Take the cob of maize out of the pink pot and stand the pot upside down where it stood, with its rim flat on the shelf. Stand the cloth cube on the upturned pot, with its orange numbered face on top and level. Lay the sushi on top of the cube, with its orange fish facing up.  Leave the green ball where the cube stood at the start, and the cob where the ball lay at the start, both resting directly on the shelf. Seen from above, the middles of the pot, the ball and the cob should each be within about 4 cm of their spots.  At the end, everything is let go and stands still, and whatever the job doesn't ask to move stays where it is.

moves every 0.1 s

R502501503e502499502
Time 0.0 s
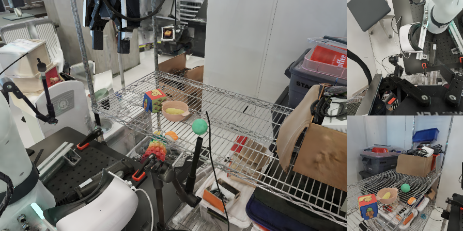C534 R471545371491595469429516569089e380484323

R508503511501502499500e508495506
R517506523502505499500e517489513
R528510540504509498500e529483523
R538515557506512497500e543477534
R547521572506516497500e555474545
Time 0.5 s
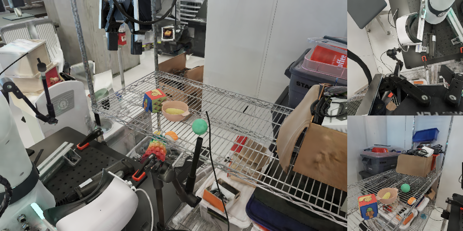C534 R478549380493596474435516574089e386481328

R555529583507520498500e566475556
R561539591507523498500e575478566
R566549597507526498500e582485575
R568560601507528498500e585495582
R568571602506531498500e586506587
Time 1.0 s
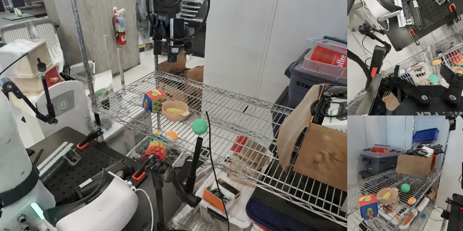C534 R498566412493599485460511591089e409475349

R550553573504523500500e564509565
R549560572504523499500e562518566
R550568574505526498500e560527567
R552581579506530496500e560537573
R550595578505532496500e560547577
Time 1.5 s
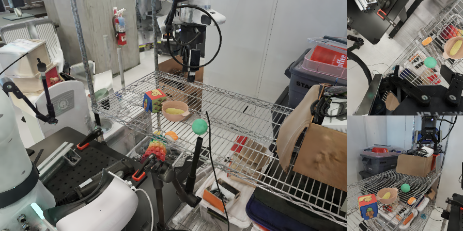C534 R515593439493600494491505599089e432482373

R547603572503531495500e556556577
R543602562502530495500e549561571
R538595552502527495500e540562563
R532584543503524495500e532558552
R527569534503521495500e523551542
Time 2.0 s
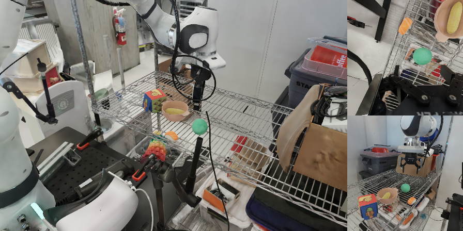C534 R526630458497600498525502597089e448501395

R521552526502517496500e516542531
R517533519502512497500e510529521
R513515514502507498500e505517512
R510503510502505498500
R508497507501503499500
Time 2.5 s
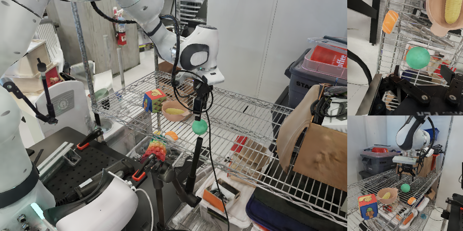C534 R530642462499600499535501594089e452510402

R505495506
R504496505
R502498504
R502499503
hold
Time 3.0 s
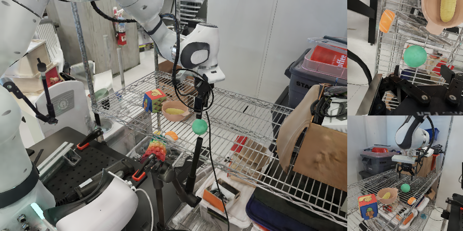C534 R531641463500600500536500593089e452510402

hold
hold
hold
R498499499
R498499499
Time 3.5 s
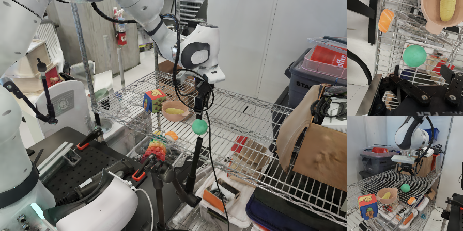C534 R531642463500600500537500593089e452511403

hold
hold
R497514499
R494528499
R494542500
R497551502
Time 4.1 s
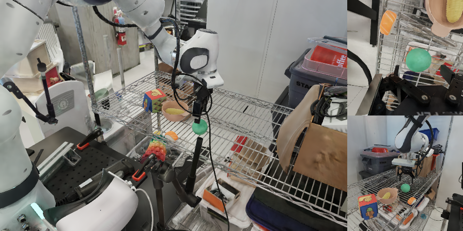C534 R529648462498600498537502593089e453514404

R500546504502500498500
R503538506503500498500
R505526507503499498500
R505516508504499498500
R505508508504499498500
